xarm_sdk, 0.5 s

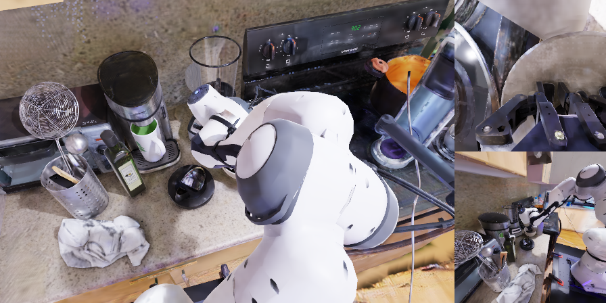R 485 -309 29, -14 -44 -89, -20 89 -41, 27. Camera -12 -60 832, 57 -18 -80, -31 -95 0
arm.set_servo_cartesian([485.2, -309.3, 29.4, -155.3, -12.4, -173.1])
arm.set_gripper_position(262)

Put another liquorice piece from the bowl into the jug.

arm.set_servo_cartesian([484.5, -309.7, 29.4, -155.3, -12.4, -173.1])
arm.set_gripper_position(0)
